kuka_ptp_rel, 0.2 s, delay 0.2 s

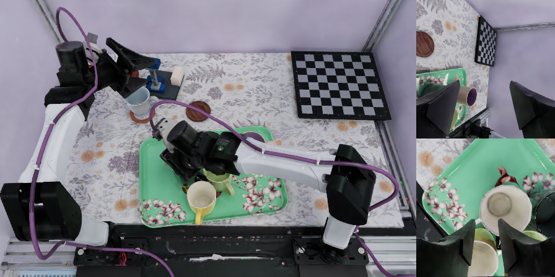R joints 65 101 81 -29 5 9, 199 104 154, 36 56 -74, 82 -57 -3, 34. L joints 1 82 75 -18 37 -57, 402 192 318, 74 -58 -34, 6 -44 90, 71. Camera -182 7 948, 51 2 -86, 0 -100 -3

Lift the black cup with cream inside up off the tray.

R: PTP_REL {A1 0.45, A2 0.76, A3 0.88, A4 -0.25, A5 0.52, A6 0.09}
R: GRIP(33.9)
L: PTP_REL {A1 -0.13, A2 -0.39, A3 -1.11, A4 2.94, A5 0.99, A6 -1.41}
L: GRIP(71.1)
